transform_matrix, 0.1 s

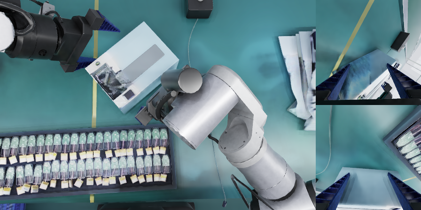R 412 -66 40, 22 17 -96, -71 70 -4, 100. L 531 63 63, 24 -62 -75, 53 -56 63, 100. Camera 279 -46 699, 16 -3 -99, -1 -100 3
right matrix: -0.669 -0.711 0.215 0.412 -0.691 0.702 0.169 -0.066 -0.272 -0.035 -0.962 0.040; gripper: 0.100
left matrix: 0.811 0.535 0.237 0.531 0.551 -0.563 -0.616 0.063 -0.196 0.630 -0.751 0.063; gripper: 0.100

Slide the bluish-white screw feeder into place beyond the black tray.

right matrix: -0.709 -0.672 0.213 0.412 -0.652 0.740 0.166 -0.057 -0.269 -0.021 -0.963 0.037
left matrix: 0.837 0.502 0.218 0.533 0.511 -0.574 -0.640 0.058 -0.196 0.647 -0.737 0.062; gripper: 0.101
